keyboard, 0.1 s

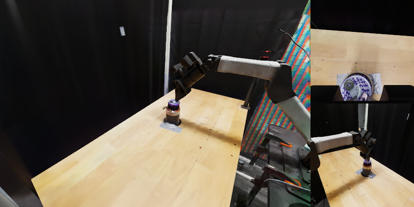R 128 317 620, -57 75 33, 51 1 86, 19. Camera 467, 0 49 87, 100 -1 0

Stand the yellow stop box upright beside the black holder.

> d16 r1 s4 e1 l1
